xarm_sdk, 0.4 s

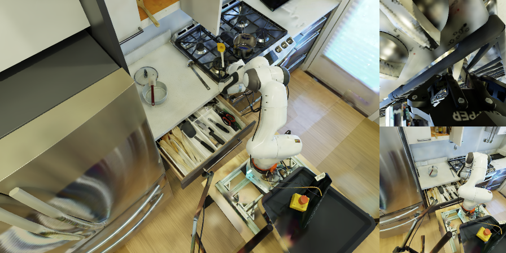R 685 -328 44, 65 -26 -72, 60 76 26, 26. Camera -130 579 1431, 38 -27 -89, -60 -80 -1
arm.set_servo_cartesian([684.9, -327.6, 44.3, 159.8, 40.1, 128.6])
arm.set_gripper_position(249)

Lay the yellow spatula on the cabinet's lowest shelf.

arm.set_servo_cartesian([689.9, -331.9, 32.7, 173.7, 44.7, 137.6])
arm.set_gripper_position(255)
